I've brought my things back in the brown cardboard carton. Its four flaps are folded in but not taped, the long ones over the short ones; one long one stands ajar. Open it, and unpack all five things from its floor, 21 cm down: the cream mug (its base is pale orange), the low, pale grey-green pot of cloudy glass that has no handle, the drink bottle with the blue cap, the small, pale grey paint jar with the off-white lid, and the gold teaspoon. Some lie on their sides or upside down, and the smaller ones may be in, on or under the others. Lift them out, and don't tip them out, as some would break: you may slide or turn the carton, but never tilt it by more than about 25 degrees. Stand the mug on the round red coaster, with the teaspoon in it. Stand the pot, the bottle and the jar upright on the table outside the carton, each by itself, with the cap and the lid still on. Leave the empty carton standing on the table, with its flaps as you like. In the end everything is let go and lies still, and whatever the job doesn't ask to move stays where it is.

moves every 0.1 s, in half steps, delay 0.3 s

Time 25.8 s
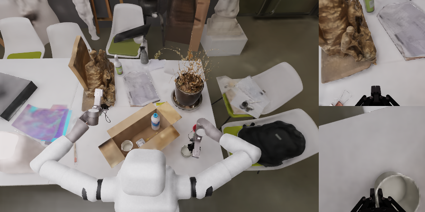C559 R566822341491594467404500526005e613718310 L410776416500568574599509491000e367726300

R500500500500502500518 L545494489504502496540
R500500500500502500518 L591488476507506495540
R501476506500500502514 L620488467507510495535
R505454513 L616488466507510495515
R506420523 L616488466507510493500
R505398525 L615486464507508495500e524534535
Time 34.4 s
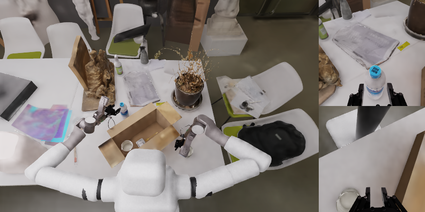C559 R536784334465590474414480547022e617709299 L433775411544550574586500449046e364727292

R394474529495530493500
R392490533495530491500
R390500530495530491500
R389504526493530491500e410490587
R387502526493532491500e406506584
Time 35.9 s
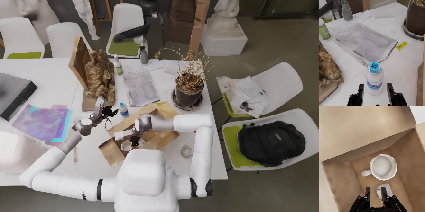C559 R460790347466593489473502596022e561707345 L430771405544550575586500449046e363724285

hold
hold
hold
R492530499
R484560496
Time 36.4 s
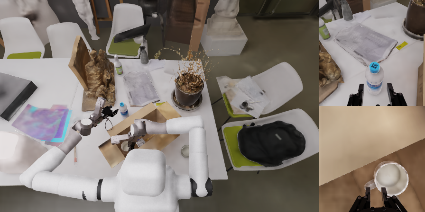C559 R455801343468594486478507597022e553716347 L430771405544550575586500449046e363724285

R483568490
R483558488
R487540493
R493528493
R498514498500500500478
R500506498500500500478e504512498
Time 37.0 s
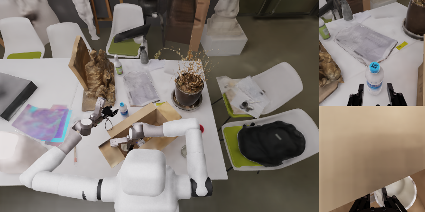C559 R451813342468594486478507597022e548723347 L430771405544550575586500449046e363724285

R500502500500500500489
hold
hold
hold
hold
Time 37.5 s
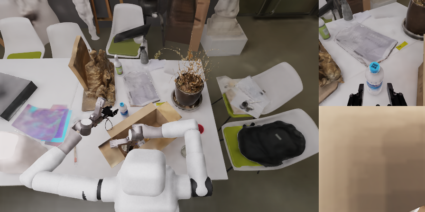C559 R451815342468594487478507597005e548726347 L430771405544550575586500449046e363724285

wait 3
R502476500
R504450500
R521418514502506500496
R537400526504514500496
R554400542506518499496
R559402549508516499496
R562406557510518501496
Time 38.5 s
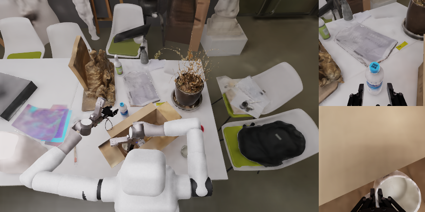C559 R454805342469594486481509598005e552721347 L430771405544550575586500449046e363724285

R562408561510518503496e565424477
R564412561508516503496e564416469
R570410564510514503496
R576414557510514505496
R581420549510512505497
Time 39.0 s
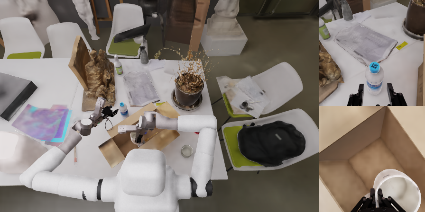C559 R468786351468594493495506600005e567710344 L430771405544550575586500449046e363724285

R590428538508510505496e575446440
R597434533506510505497e576450432
R608442528504510502497
R610450522504510502496
R611462514504510502497
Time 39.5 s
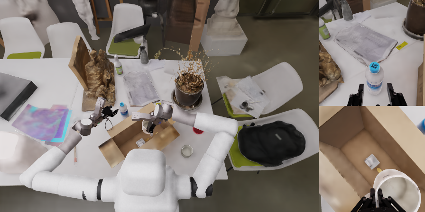C559 R490766363464593500506502600005e587696332 L430771405544550575586500449046e363724285

R614468510504510502497
R614478504502510502497
R614486502502512502497
R613496500502512500497
R613502500502514500497
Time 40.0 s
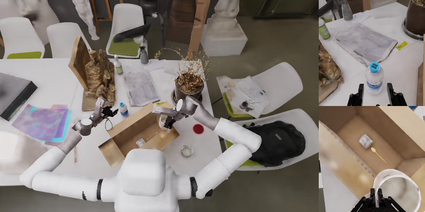C559 R515758366463593503513502599005e603693316 L430771405544550575586500449046e363724285

R604524507500512502497
R595544514500510502497
R586566523496508502497
R575576530496506502497
R571586536494506499497
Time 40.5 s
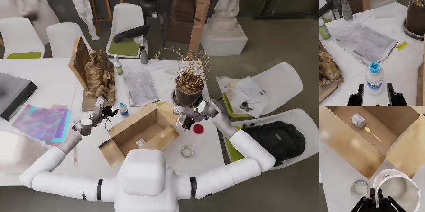C559 R545761366463593506522503597005e616702298 L430771405544550575586500449046e363724285

R570586538494504499497
R572588538e495524524
R572588538e495528528
R569588534496504498497
R571588532496506496497
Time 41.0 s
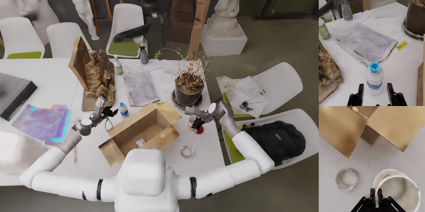C559 R564781374463593504525506597005e617708298 L430771405544550575586500449046e363724285

R557584526
R548584519498504496497
R525574511e491530523
R508564503e494532515
R496542502
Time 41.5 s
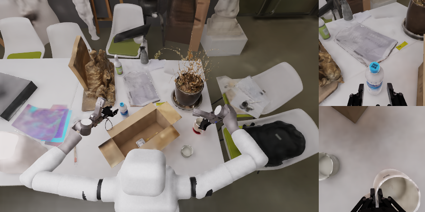C559 R580803382464593503528507596005e615713305 L430771405544550575586500449046e363724285

R498526502
R499508508
R499502508
R501500506
R501500506
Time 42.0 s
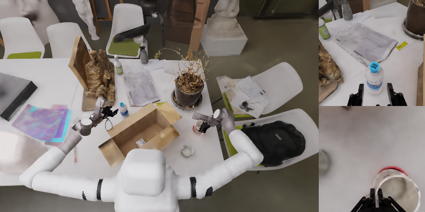C559 R582814382465594502528508596005e614718308 L430771405544550575586500449046e363724285

R501500506
R501500506
R501500506
R501500506
R501500506502500498518 L541500472485510506520
R501500506502500498518 L582498445471520511520
R508478505502500500514 L610482435468528513513
R516456502 L604480435470528515500
R520418504 L602482433472526517500
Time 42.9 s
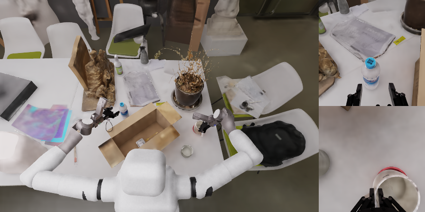C559 R582815383465594503528508596013e614717308 L434773401545558568584498446058e363724288

R519392506 L600484430472526519500
R509422511 L599486426474528519500
R503468510 L594488428476526519500
L584514433473524525500
L575540438472522531500
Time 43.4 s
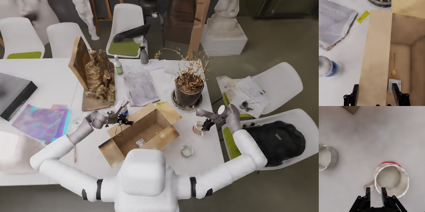C559 R586800382465594502528509596021e616715304 L460771382547581536571490430066e370722305

L549576457472516535500
L527602475472514537500
L505618490474508539500
L494620499477506542500
L485620504477504544500
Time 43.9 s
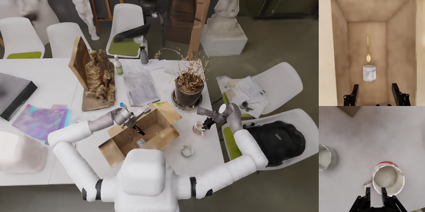C559 R586798383465594503528508596021e616714303 L478781366529595505560486421066e389712327

L479618510476502550500
L480570514488502533500e630470522
L486520519500502514500
L495498511
L500498504
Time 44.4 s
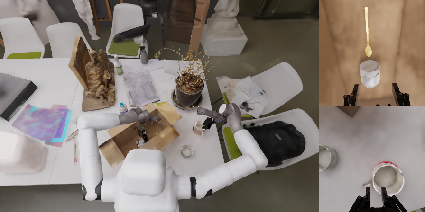C559 R586798383465594503528507596021e616714303 L477810363495598482560489421066e420703341

hold
hold
L497530494
L496560483
L492568477
L494560479
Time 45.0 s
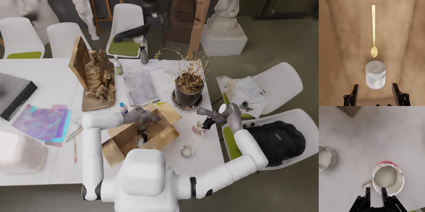C559 R586798383465594503528507596021e616714303 L476811365491598483561491421066e426702341

L495542487
L497528492
L500514498500500500460
L500506500500500500460
L500502502500500500460
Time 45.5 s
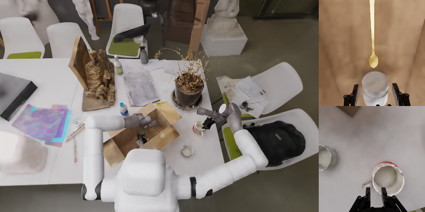C559 R586798383465594503528507596021e616714303 L474824362491598483561491421066e427709343

L500502502500500500460
L500502500502500500460
L500502500502500500460
hold
hold
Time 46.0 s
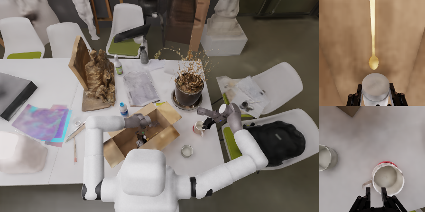C559 R586798383465594503528507596021e616714303 L474826362491598482561491421051e427710343

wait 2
L500474502
L500448502500500498490
L498412504511498487490
L496392504521494476490
L490378501523494472490
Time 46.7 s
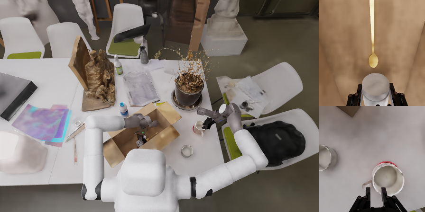C559 R586798383465594503528507596021e616714303 L474823362491598483561492421051e425707342

L490376501523494474490
L488378503523492474490
L487378507525492475490
L478382518525490475490
L471386527527488473490
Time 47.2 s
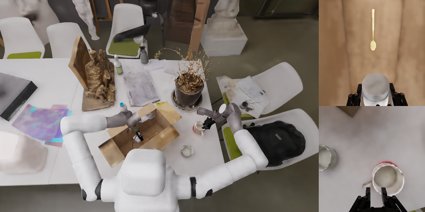C559 R586798383465594503528507596021e616714303 L472797363511599500563493423051e405690330

L457398544527486473490
L448410553527486475490
L434438567529484477490
L428462575529482477490
L421488576525482477490
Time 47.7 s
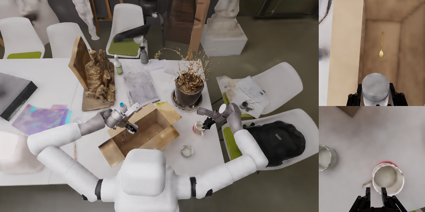C559 R586798383465594503528507596021e616714303 L464770370531592524570495428051e382687309

L417504578522482478490
L416528573522482478490
L418544566525484477490
L425574546521488476490e474574459
L430590537520488478490e483568470
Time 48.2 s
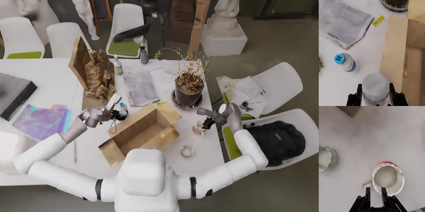C559 R586798383465594503528507596021e616714303 L445763391542575551578499438051e368702295

L431602527520488480490
L431604521522490482490
L428608514522488482490
L424610512524488484490
L425614506525488489490e512554541
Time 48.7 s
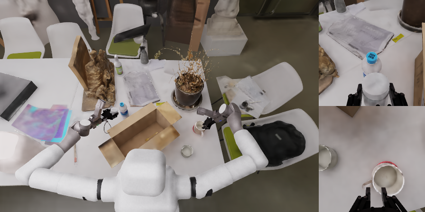C559 R586798383465594503528507596021e616714303 L429778403548554569583497445051e363716287

L427614502527488491490e521574551
L440610497523488490490
L452606497519490494490
L476590495510496497490
L494578495
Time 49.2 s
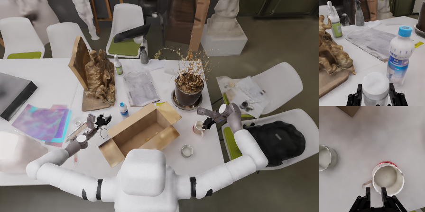C559 R586798383465594503528507596021e616714303 L411800407546526585588499453051e365726295

L500550500
L500530500e508530497
L498510502e501516490
hold
hold
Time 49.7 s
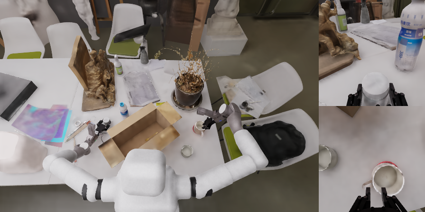C559 R586798383465594503528507596021e616714303 L405821407543517589590500456051e373742305

hold
hold
R459478506504490496500 L500500500500498500517
R420454511509480493500 L500500500500498500517
R396434515511474493500 L494496481500500500515
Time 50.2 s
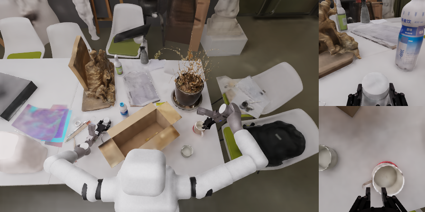C559 R586798383465594503528507596021e616714303 L405822407543517589590500456051e373744304

R400430513509474493500 L484492464
R403430508507474493500 L475466451
R403428506509476493500 L474442445
R401432501509478491500 L483456468e472468447
R402436497509478491500 L495484491e489494473
